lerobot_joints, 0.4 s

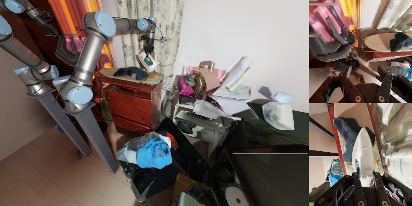R joints -101 -129 -51 -91 101 -91, 731 -489 234, 3 21 -98, 99 -17 0, 36. L joints -47 -55 -111 -86 72 40, 374 324 411, 45 -3 -89, 0 -100 4, 87. Camera -313 -1048 492, 72 34 -60, 42 -91 -1
{"right_j1.pos": -100.6, "right_j2.pos": -129.4, "right_j3.pos": -50.9, "right_j4.pos": -90.7, "right_j5.pos": 100.8, "right_j6.pos": -91.3, "right_grip.pos": 41, "left_j1.pos": -46.6, "left_j2.pos": -54.7, "left_j3.pos": -110.6, "left_j4.pos": -86.3, "left_j5.pos": 71.9, "left_j6.pos": 39.6, "left_grip.pos": 100}

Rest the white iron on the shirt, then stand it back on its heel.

{"right_j1.pos": -102.6, "right_j2.pos": -129.8, "right_j3.pos": -51.5, "right_j4.pos": -87.6, "right_j5.pos": 100.8, "right_j6.pos": -80.3, "right_grip.pos": 0, "left_j1.pos": -46.6, "left_j2.pos": -54.7, "left_j3.pos": -110.6, "left_j4.pos": -86.3, "left_j5.pos": 71.9, "left_j6.pos": 39.6, "left_grip.pos": 100}
